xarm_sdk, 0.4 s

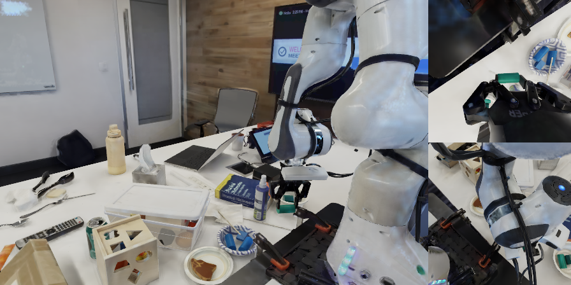R 293 -178 127, -3 2 -100, 62 79 -1, 60. Camera -105 556 632, 69 -65 -33, -68 -74 3
arm.set_servo_cartesian([293.0, -177.7, 127.0, -179.7, -2.3, 141.9])
arm.set_gripper_position(580)

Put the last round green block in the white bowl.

arm.set_servo_cartesian([317.9, -257.9, 133.1, -180.2, -2.1, 144.3])
arm.set_gripper_position(192)
